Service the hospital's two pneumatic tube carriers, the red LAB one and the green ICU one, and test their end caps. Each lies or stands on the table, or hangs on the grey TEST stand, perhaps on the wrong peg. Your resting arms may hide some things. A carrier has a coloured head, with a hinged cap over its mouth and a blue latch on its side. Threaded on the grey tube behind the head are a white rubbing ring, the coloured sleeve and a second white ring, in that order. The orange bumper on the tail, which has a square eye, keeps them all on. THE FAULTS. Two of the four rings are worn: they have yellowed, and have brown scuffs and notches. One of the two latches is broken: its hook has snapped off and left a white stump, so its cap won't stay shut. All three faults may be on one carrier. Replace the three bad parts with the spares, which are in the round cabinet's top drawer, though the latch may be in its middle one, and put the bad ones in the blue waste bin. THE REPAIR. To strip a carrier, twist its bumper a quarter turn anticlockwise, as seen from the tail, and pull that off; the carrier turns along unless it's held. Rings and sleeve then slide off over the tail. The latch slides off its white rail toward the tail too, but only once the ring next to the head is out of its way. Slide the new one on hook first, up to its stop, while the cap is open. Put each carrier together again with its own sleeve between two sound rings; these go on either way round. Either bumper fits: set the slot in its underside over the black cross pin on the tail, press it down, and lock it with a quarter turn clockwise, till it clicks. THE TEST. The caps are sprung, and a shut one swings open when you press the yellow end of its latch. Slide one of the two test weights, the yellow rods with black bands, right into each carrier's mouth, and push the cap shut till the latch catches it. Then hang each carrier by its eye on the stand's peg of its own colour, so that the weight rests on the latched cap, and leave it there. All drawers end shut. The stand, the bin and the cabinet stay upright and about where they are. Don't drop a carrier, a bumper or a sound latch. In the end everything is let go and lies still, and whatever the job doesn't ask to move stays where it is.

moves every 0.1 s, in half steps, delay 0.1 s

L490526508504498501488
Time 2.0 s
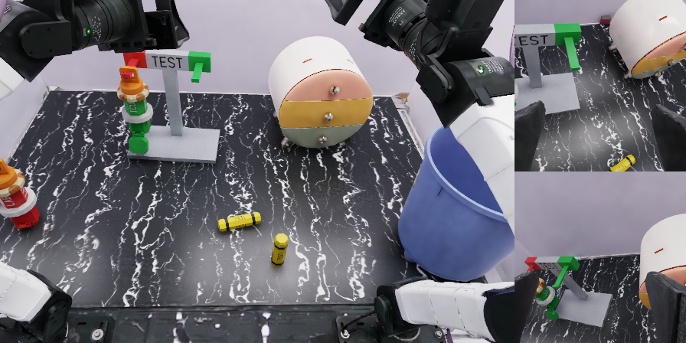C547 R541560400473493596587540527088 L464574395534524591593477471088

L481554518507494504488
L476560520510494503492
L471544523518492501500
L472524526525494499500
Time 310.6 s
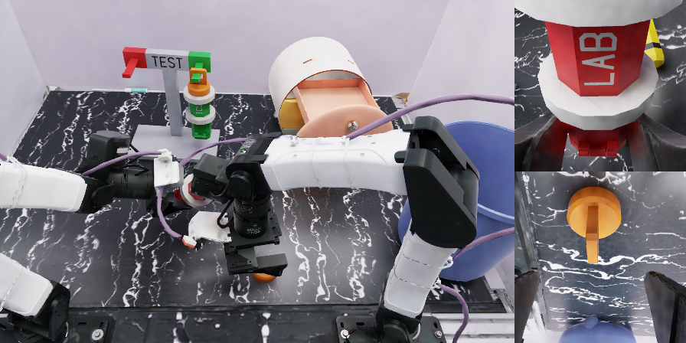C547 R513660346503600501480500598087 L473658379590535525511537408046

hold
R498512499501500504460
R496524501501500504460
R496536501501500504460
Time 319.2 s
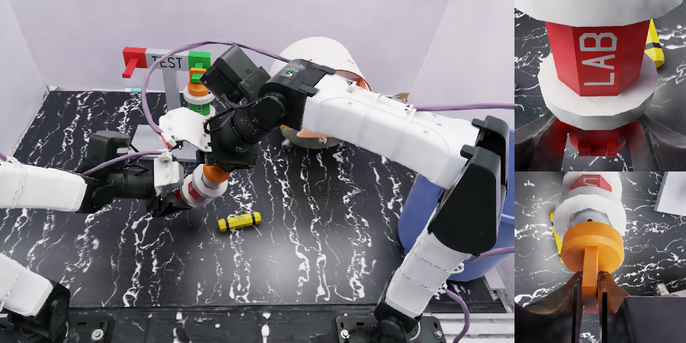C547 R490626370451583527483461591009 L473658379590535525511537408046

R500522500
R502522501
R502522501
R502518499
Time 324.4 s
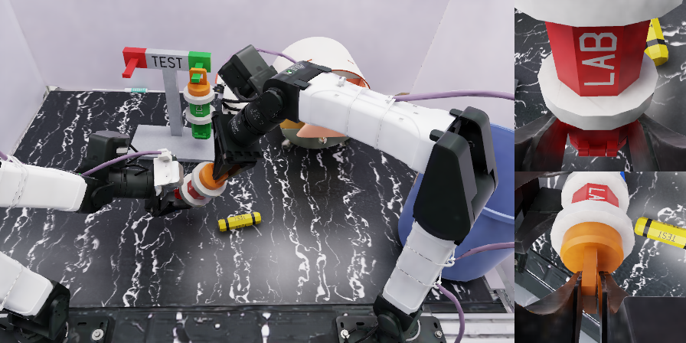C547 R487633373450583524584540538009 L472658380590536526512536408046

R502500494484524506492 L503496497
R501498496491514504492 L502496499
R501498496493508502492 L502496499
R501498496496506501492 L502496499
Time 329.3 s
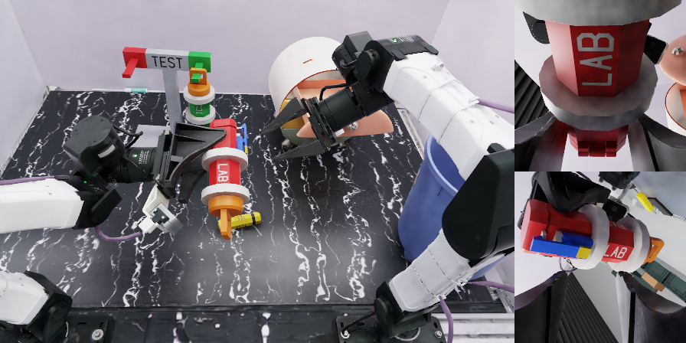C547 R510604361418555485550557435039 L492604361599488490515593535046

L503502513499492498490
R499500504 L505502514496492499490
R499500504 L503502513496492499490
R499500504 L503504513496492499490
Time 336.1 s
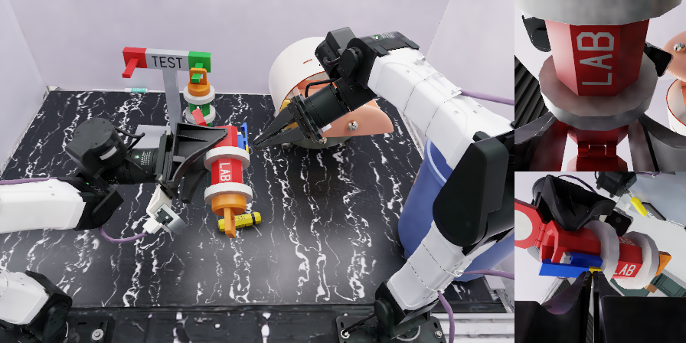C547 R505606364420558484555557439000 L493604362599487493515593534046

R529484491495498505500 L499498504
R524484490495496505500 L499498504
R517484490496496505500 L499498504
R511486489496496505500
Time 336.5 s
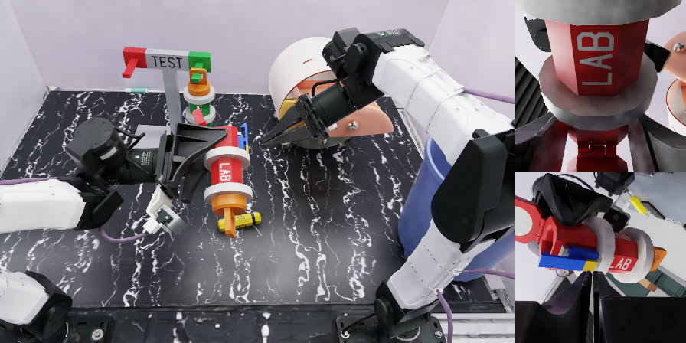C547 R508606364420558483555557439000 L493605362599487493515593534046

R511488491495498505500
R511486491495498505500
R511486491495498505500
R508488492
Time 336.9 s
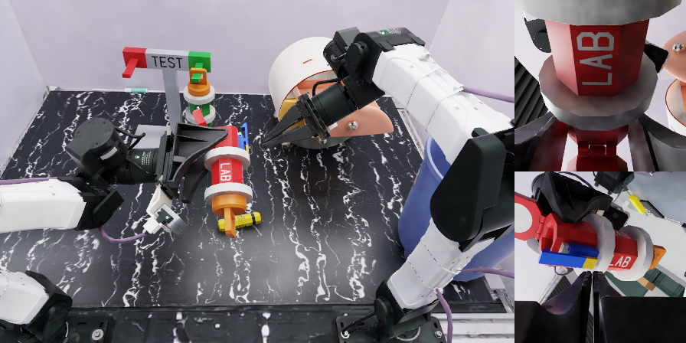C547 R508605364420557483554558439000 L493605362599487493515593534046

R504492493
R502496494
hold
hold
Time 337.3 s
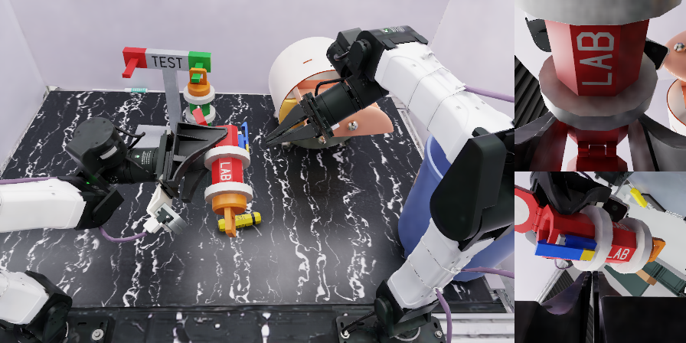C547 R509604363419556481554557439000 L493604362599487493515593535046

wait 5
R508506515524502496500
R516512525546504492500
R529520539571506484500
R537526545589508479500
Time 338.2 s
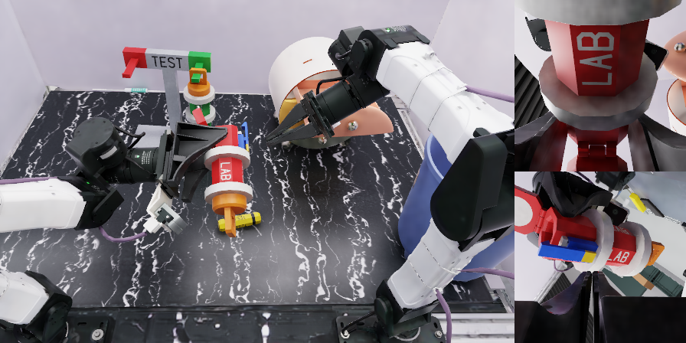C547 R510604366420559489554563445000 L493604362599487493515593535046

R545536554596512475500
R548544567597514471500
R552550583599518465500
R555548596599520463500
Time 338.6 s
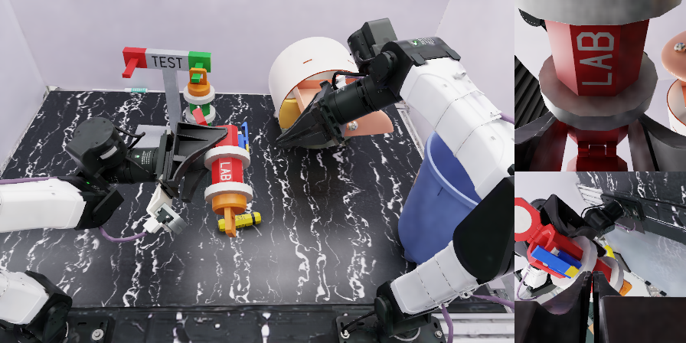C547 R516609370426565518559575471000 L493604362599487493515593535046

R561544602602522462500
R566538607602526460500
R570532608603530458500
R571524611603532458500
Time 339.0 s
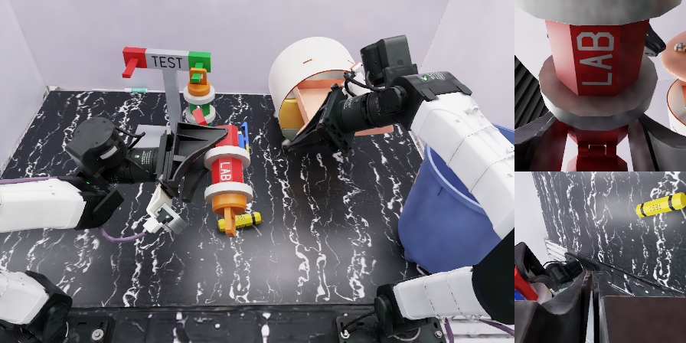C547 R524618379440563549571571496000 L493604362599487493515593535046

R576514610605538458500
R577506606605540458500
R577494596604544460500
R578478586605546465500
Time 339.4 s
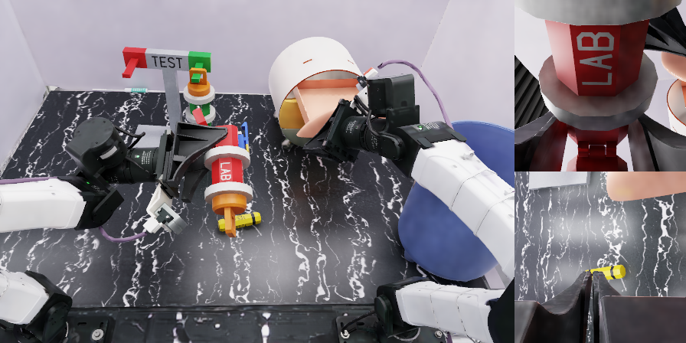C547 R534628390459548577584554510000 L493604362599487493515593535046

R568462569599544471500
R562450554593544478500
R549436542578538486500
R539432533566532493500
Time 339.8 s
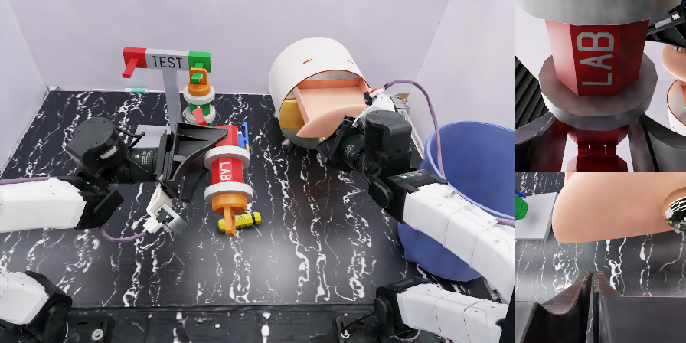C547 R542632397477524594592536514000 L493604362599487493515593535046

R530434533550524499500
R520450534535518501500
R513470537522514502500
R509476536518512503500
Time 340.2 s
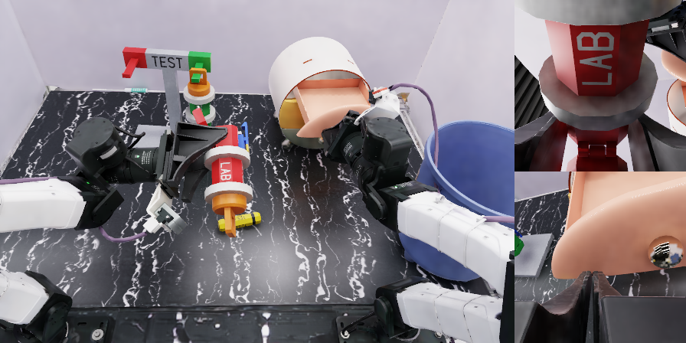C547 R543627402482510598594532514000 L493604362599487493515593535046

R507470543517510505500
R507458552519510505500
R506450568519510505500
R504448578521508506500
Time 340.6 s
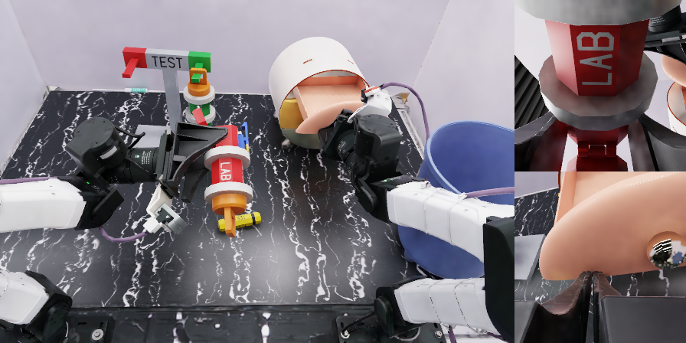C547 R542630408484512598594532512000 L493604362599487493515593535046

R502448583521508506500
R500448585521508506500
R498446584521506506500
R498446584522506504500
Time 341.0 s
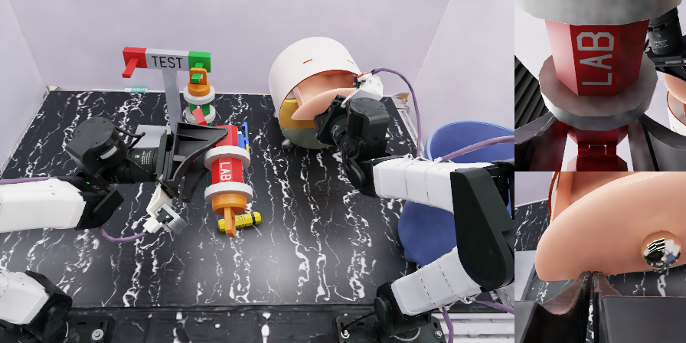C547 R541630421484513598594532511000 L493604362599487493515593535046

R498446574522506504500
R500446566522506504500
R502448552522506504500
R502448544521506506500
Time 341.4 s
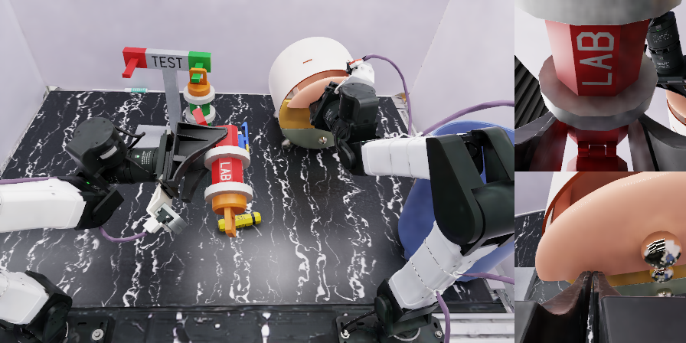C547 R540630431484512598594532511000 L493604362599487493515593535046

R504450538521506506500
R505450535519506505500
R505450526519506505500
R507452519519508505500
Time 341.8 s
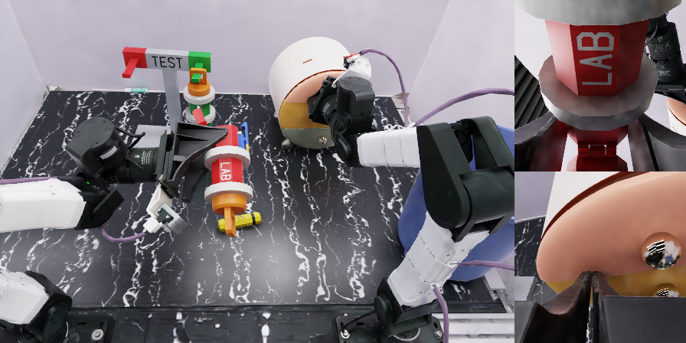C547 R539629435484511598594532512000 L493604362599487493515593535046

R508454510519508505500
R508454510519508505500
R508454510519508505500
R508454510519508505500
R506456510517506505500
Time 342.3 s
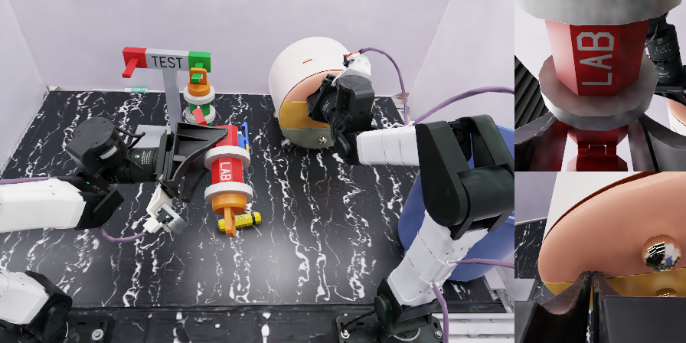C547 R539629435484510598594532512000 L493604362599487493515593535046

R506458508517506505500
R504466507514506504500
R503474505510504503500
R501484502506502502500
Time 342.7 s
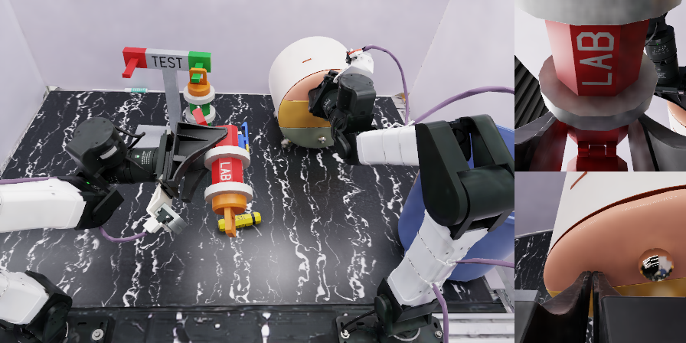C547 R540625437486504599594533512000 L493604362599487493515593535046

R500492500
hold
hold
R498504499
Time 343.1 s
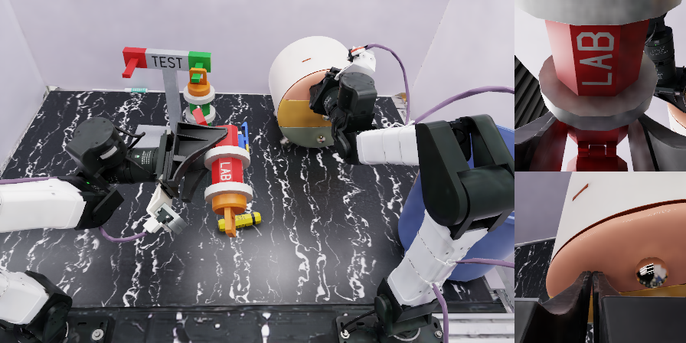C547 R540623437487502599594533512000 L493604362599487493515593535046

R499504498
hold
R498504499
R498504499
R498504499
R499504498
R498504499
R497504503
R495504509
R496504507
R498508506
R499512504
R499514502
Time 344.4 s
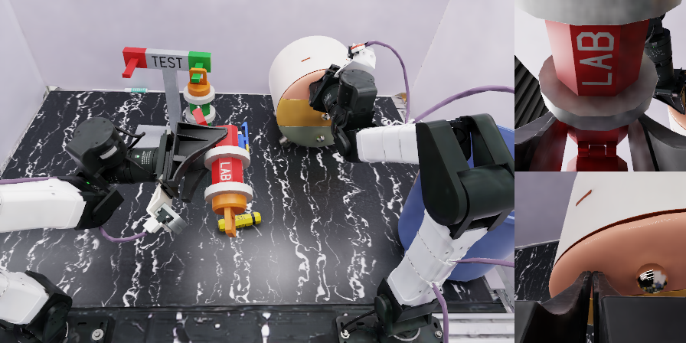C547 R540622438486501599593533512000 L493604362599487493515593535046

R499514502
R499514502
R499514502
R499514502
R500514500
R500514500
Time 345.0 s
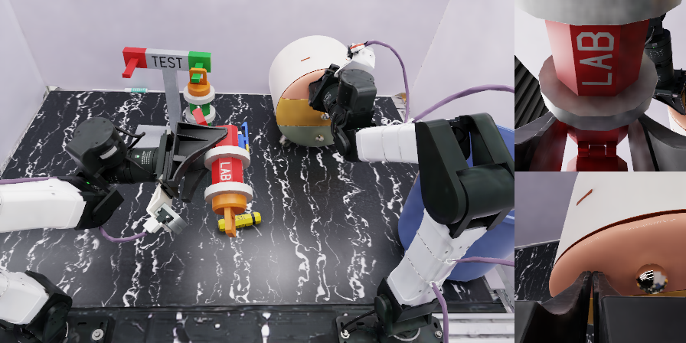C547 R539622438486501599593533513000 L493604362599487493515593535046

R502512501
R502510499
R502508499
R502506499
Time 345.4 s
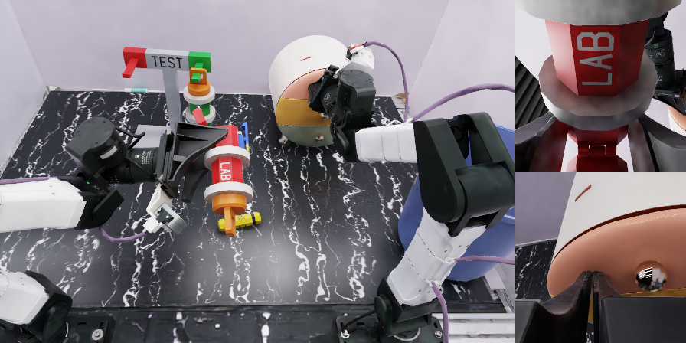C547 R539623438486502599593533513000 L493604362599487493515593535046

R502506499
R502506499
R502504499
R502506499
R502504499
R502504499
R502504499
R502504499
R502504499
R506504464498500499540
R511504430498500499540
R508508409496496493540
R499486406497490487512
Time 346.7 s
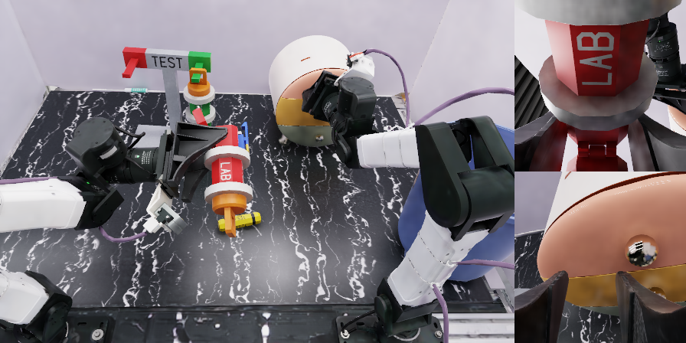C547 R542629431487508599594532510041 L493604362599487493515593535046

R477486423494476469508
R459514431482462452500
R446546431471448438500
R441562428467440431500
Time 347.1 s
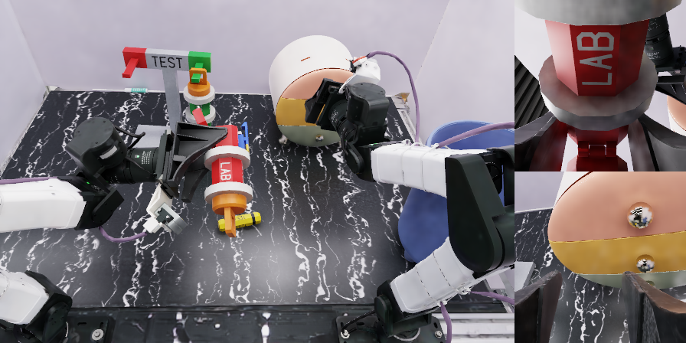C547 R540629421479516596597518518049 L493604362599487493515593535046

R437552427470432434500
R433534426476426437500
R432528423480420443500
R432530421481416447500
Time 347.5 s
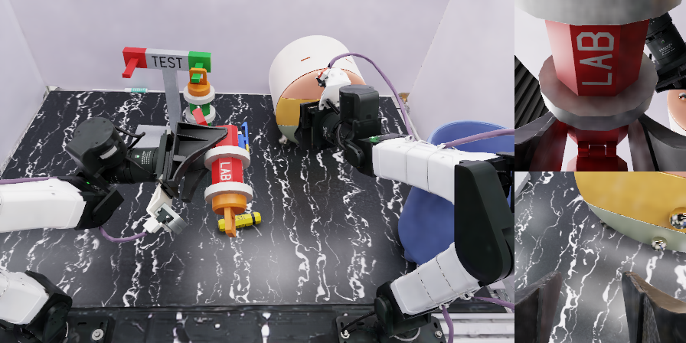C547 R534639412461543582589495545049 L493604362599487493515593535046

R433534417482410453500
R433540417483408458500
R432548415481404464500
R429554410479402469500
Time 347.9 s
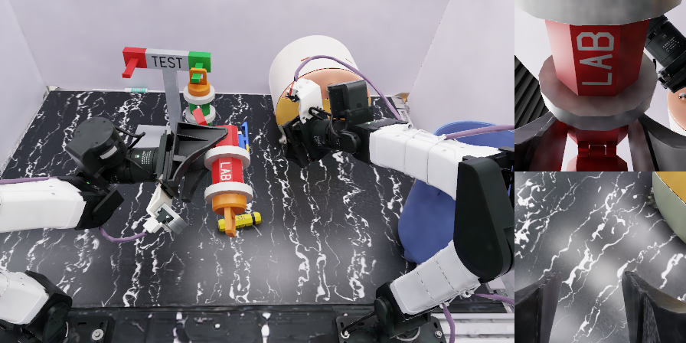C547 R526646402446561558563484576049 L493604362599487493515593535046

R428552408481400478500
R428548408481398486500
R426546405482398499500
R425544403481400507500
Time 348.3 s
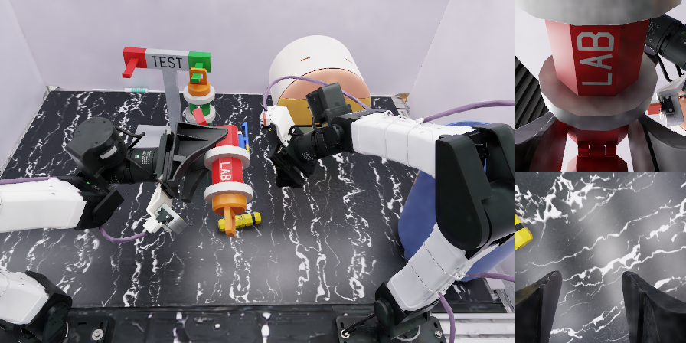C547 R518657392436573524524489597049 L493604362599487493515593535046

R430536406481408516500
R433526411484418520500
R443510426487434523500
R453500437489448526500
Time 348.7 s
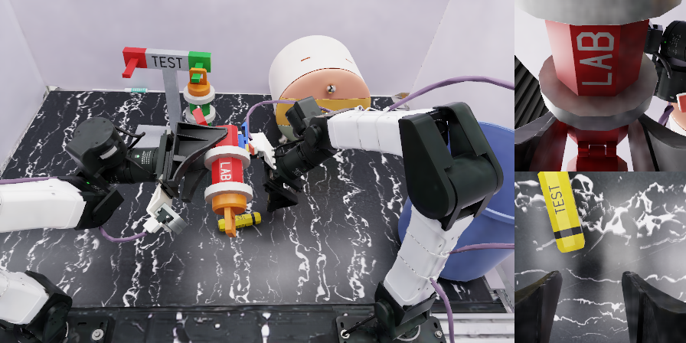C547 R511666381432573492487499599049 L493604362599487493515593535046

R465486455492464523500
R471478469495476519500
R475474479496484515500
R476474481496488514500
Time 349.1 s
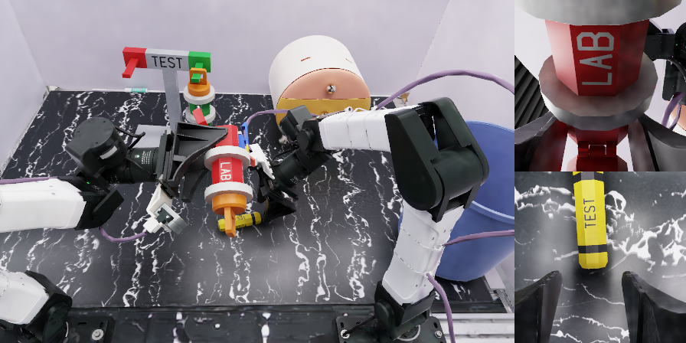C547 R510667378430570483476499597049 L493604362599487493515593535046

R476476483494490513500
R478476482494490513500
R480480484495492511500
R487486488496496507500
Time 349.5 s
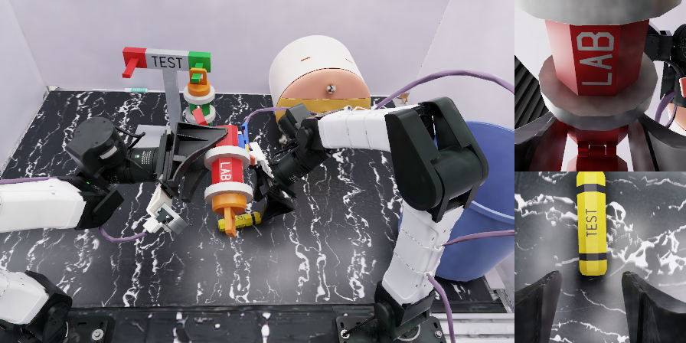C547 R507665377428567480472499596049 L493604362599487493515593535046

R494494492
R499496498
hold
hold
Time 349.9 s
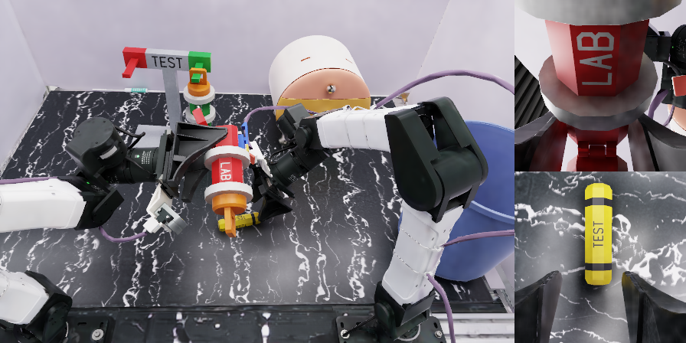C547 R506664376427565478471500596049 L493604362599487493515593535046

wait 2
R496516505501500502500
R492528508
R490534508
R493542504
R496544499
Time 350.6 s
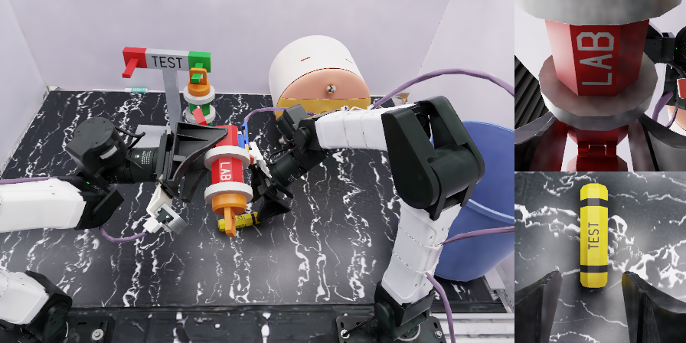C547 R505666377427565479471499596049 L493604362599487493515593535046

R499542496
R502542492
R503542490
R503540490
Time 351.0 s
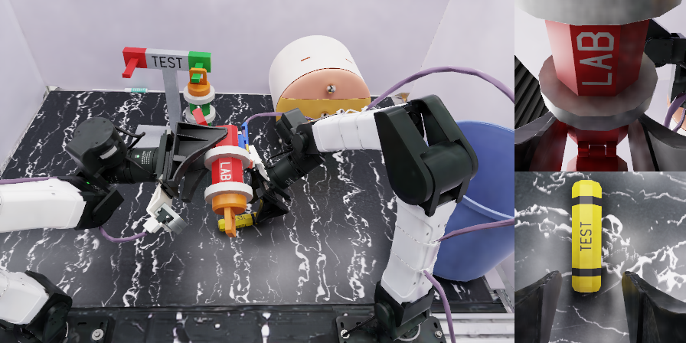C547 R505669378426565479471498596049 L493604362599487493515593535046

R503542488
R503540488
R503534488
R503528488
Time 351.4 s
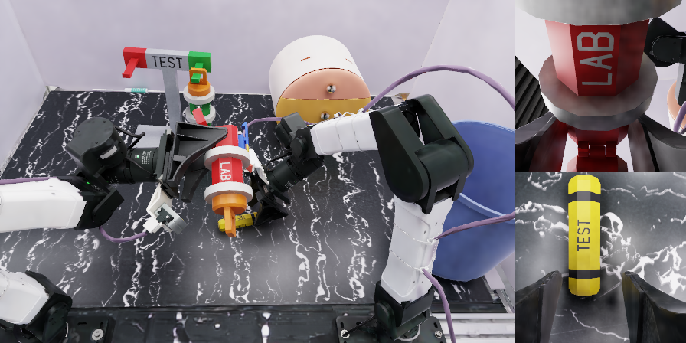C547 R505672378426564479471498596049 L493604362599487493515593535046

R504524486
R504524486
R504524485
R504520486
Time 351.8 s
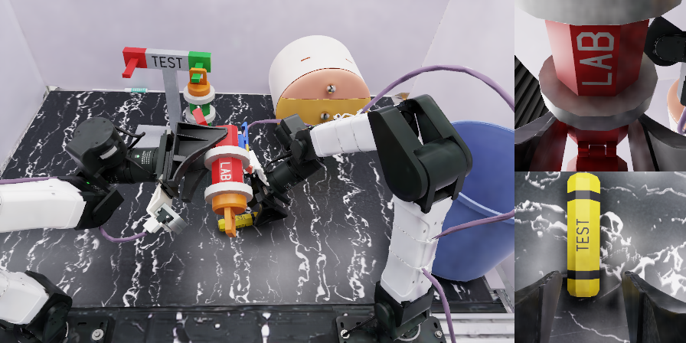C547 R505674378427564479471498596049 L493604362599487493515593535046

R502512492
R501504498
hold
hold
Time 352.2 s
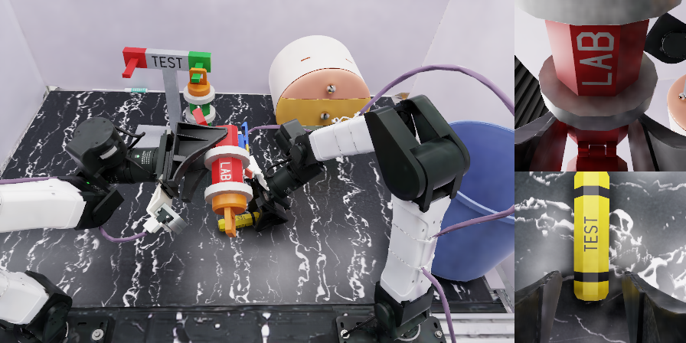C547 R505675377427565478471499596049 L493604362599487493515593535046

hold
hold
R501500498499500502460
R501500498499500502460
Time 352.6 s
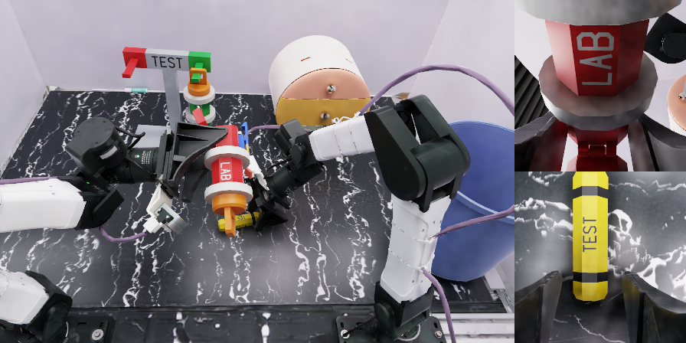C547 R505675377427564478471499596038 L493604362599487493515593535046

R500500500499500502462
R502500501500500500475
R502500501500500500475
R502500501500500500475
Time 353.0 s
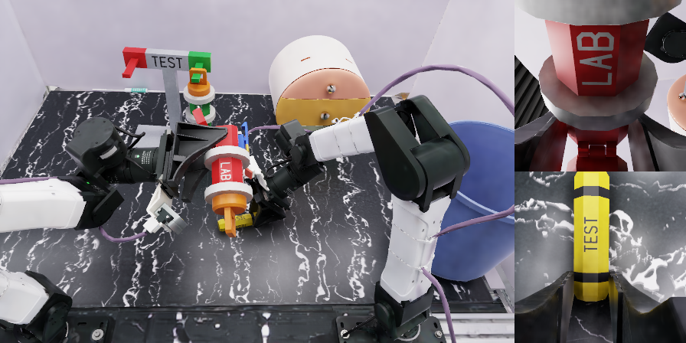C547 R505675377426564478471499596026 L493604362599487493515593535046

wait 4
L491502516480496505490
L480504534459492507490
L468508547433488509490
L461504552419486509490
L463510544409488506490
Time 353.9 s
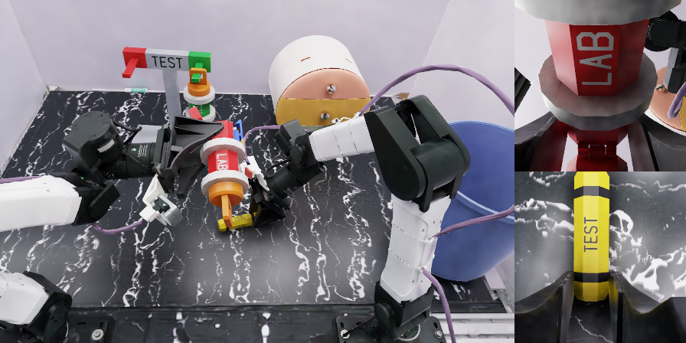C547 R505675377426564478471499596026 L489606368599490501510599514046

L464516542403488505490
L466528534399490504490
L467532530398488503490
L469530523397490499490
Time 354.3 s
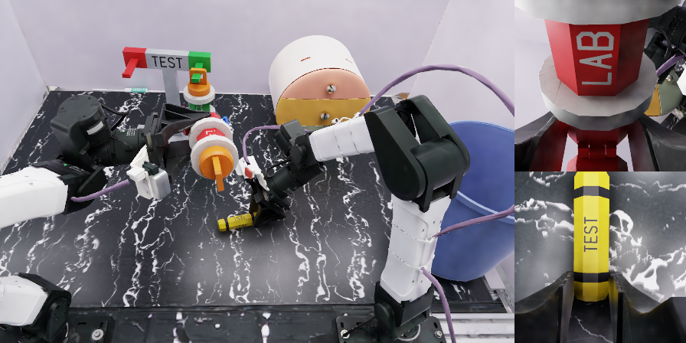C547 R505675377426564478471499596026 L483608375599495511508595471046

L471526515397490497490
L472526511398488493490
L476526506400488493490
L477526500401490491490
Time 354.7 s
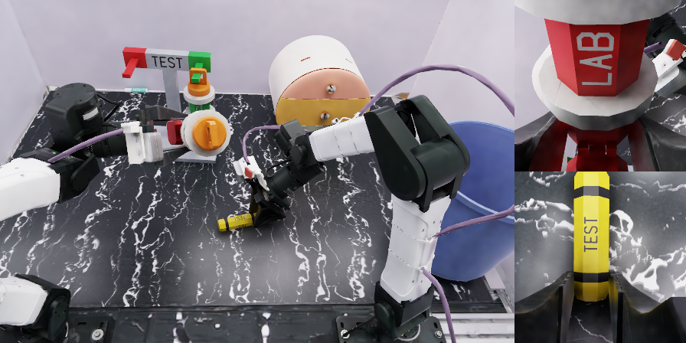C547 R505675377426564478471499596026 L479613378598501519513572431046

L480522499401490489490
R500466500 L483522495402488488490
R498432499 L487524494400488487490
R496414499492508498490 L491528493400488485490
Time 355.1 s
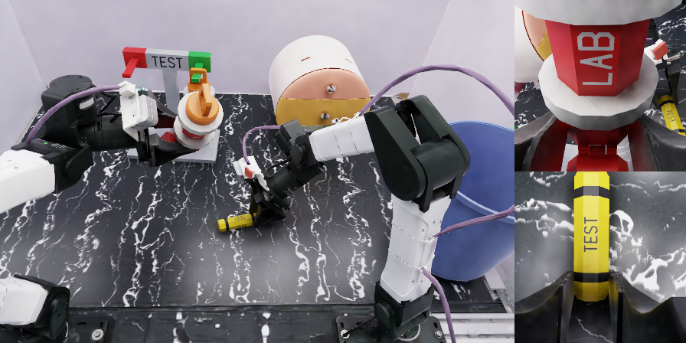C547 R506675375427564477471502596026 L476616379597506525521535409046

R493396504490514497490 L491528495398488485490
R484398506478532496490 L493524494400488485490
R481412501465548490490 L494520492401488483490
R479424492452558487490 L496514491403488484490
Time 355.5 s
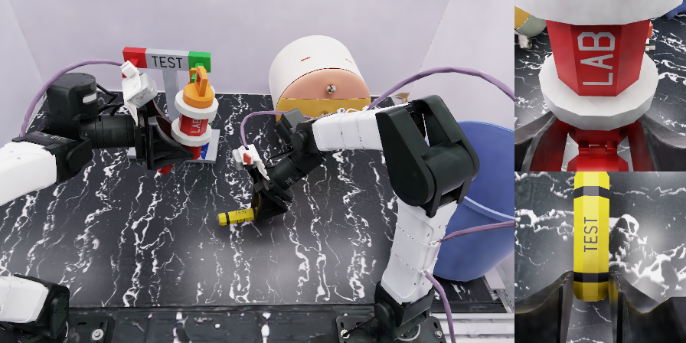C547 R506666374427565477481514597026 L474621379595513528529488405046

R474428489444564485490 L498514491403488482490
R469424493444568487490 L500512492405486482490
R467418499445570487490 L501510490405486482490
R464414503447570488490 L501508490405486482490
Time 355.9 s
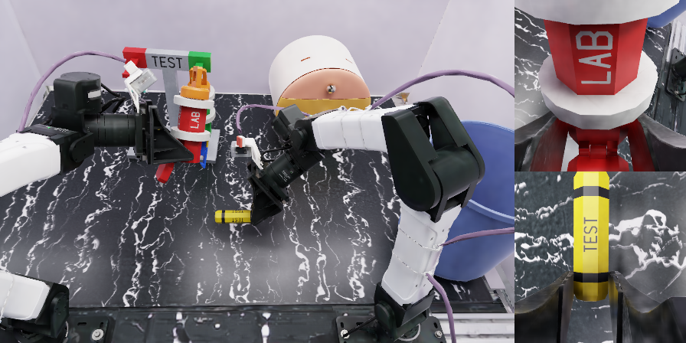C547 R504662368428564476511546588026 L474625379594519529535445424046

R459412507449570488490 L502504494407486483490
R456412511449570490490 L502506494407484483490
R453410514450572493490 L502506494407484483490
R452406518450572493490 L502504494407482483490
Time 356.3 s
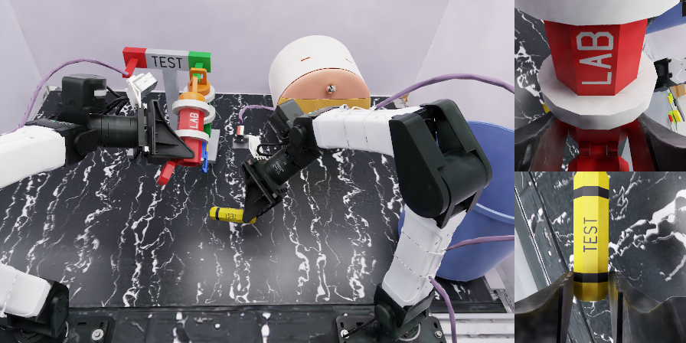C547 R500656364427564477541568561026 L474628379592526528536416459046

R449404521452572495490 L501502496407482483490
R446402523451570497490 L501502498407480483490
R446402524451570497490 L501502498407480483490
R445398528451570499490 L498502499407478483490
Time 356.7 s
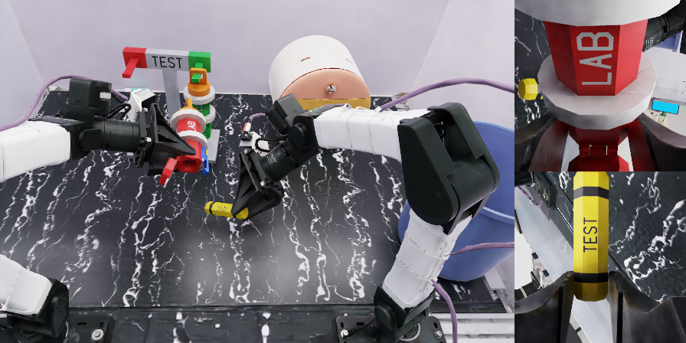C547 R496649362426564479561577520026 L474630379591533526533406504046

R444396530451570499490 L498502499407478483490
R445394533450570501490 L498502501409476485490
R447392535449570503490 L498502501409476485490
R449392536451570505490 L496504501409476485490
